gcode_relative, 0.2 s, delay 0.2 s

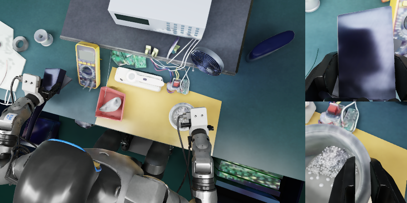R 226 -223 90, 65 23 -73, 33 -95 -1, 13. L 212 325 115, 71 -4 -70, -3 -100 3, 55. Camera 183 -153 876, 6 11 -99, 24 -97 -9

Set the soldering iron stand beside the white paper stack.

T1 G91 G1 X0.2 Y12.3 Z-1.0 A0.3 B0.2 C2.8 S0.0
T2 G91 G1 X2.8 Y14.2 Z-5.9 A-0.2 B0.3 C4.6 S14.8
